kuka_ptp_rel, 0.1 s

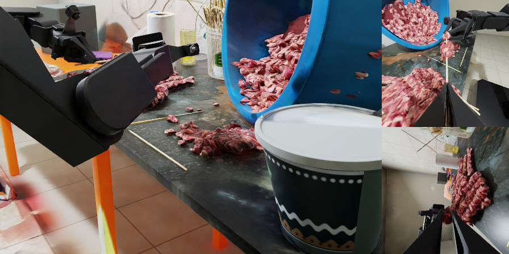R joints -41 5 48 -66 -110 -5 30, 540 124 168, 36 92 -14, 9 -19 -98, 18. L joints 27 -46 -22 65 37 -68 -6, 467 286 136, 40 -85 -35, -91 -42 0, 3. Camera 69 -748 389, 52 76 -38, 82 -57 0

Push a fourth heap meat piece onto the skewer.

R: PTP_REL {A1 0.10, A2 -0.27, A3 0.15, A4 -0.07, A5 0.17, A6 -0.11, A7 -0.31}
R: GRIP(4.7)
L: GRIP(0.0)
